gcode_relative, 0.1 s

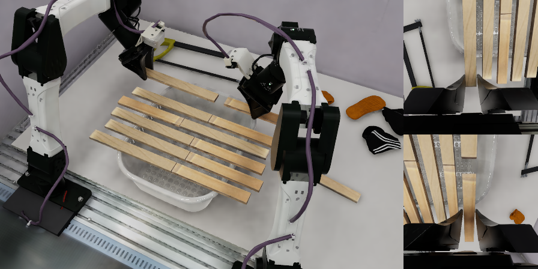R 364 -108 178, 0 49 -87, 100 0 0, 28. L 366 218 174, 1 -66 -75, -100 1 -2, 28. Camera -300 -279 904, 56 28 -78, 44 -90 0

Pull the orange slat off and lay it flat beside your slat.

T1 G91 G1 X0.3 Y0.2 Z-0.3 A0.0 B0.0 C0.0 S14.7
T2 G91 G1 X0.0 Y0.0 Z0.0 A0.0 B0.0 C0.0 S15.1
